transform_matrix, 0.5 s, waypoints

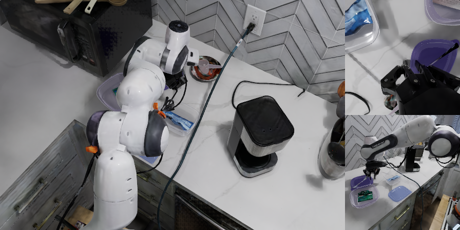R 699 172 16, 1 8 -100, 39 92 8, 34. Camera -156 -248 1237, 49 24 -84, 44 -90 0
matrix: -0.921 0.388 0.014 0.699 0.388 0.918 0.076 0.172 0.017 0.076 -0.997 0.016; gripper: 0.034

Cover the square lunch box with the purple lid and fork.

matrix: -0.916 0.400 0.032 0.707 0.402 0.912 0.079 0.175 0.003 0.085 -0.996 0.011; gripper: 0.000
